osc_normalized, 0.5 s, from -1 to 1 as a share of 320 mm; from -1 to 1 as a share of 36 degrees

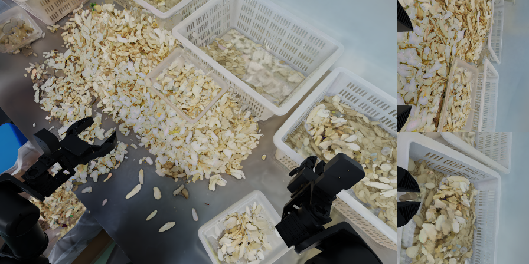R 563 -391 254, 78 -24 -58, -29 -96 0, 13. L 471 227 186, 95 -14 -29, -14 -99 2, 94. Camera 312 -155 815, 36 15 -92, 38 -93 0

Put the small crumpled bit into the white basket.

[0.182, -0.070, -0.155, 0.097, 0.227, -0.304, 0.82, 0.000, 0.000, 0.000, 0.000, 0.000, 0.000, -1.00]
